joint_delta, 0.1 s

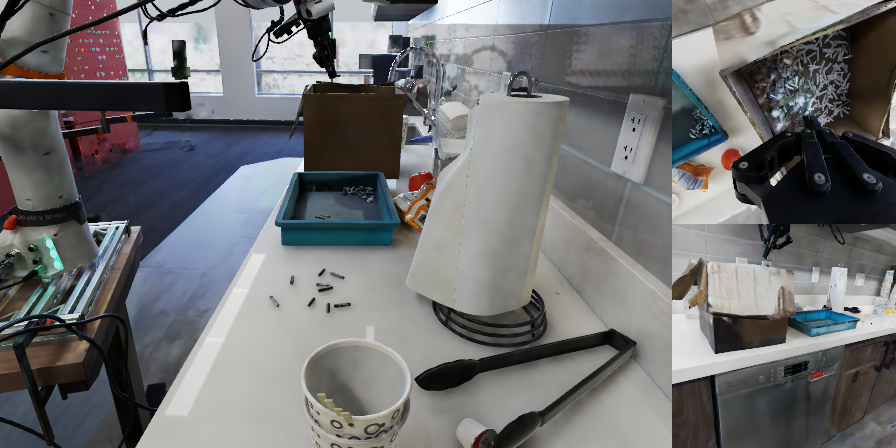R joints 16 19 8 -86 -2 128 61, 698 296 307, 34 17 -93, 54 77 34, 5. Camera 383 -968 380, 23 89 -39, 97 -25 0

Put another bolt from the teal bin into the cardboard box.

R516527495548479503532495
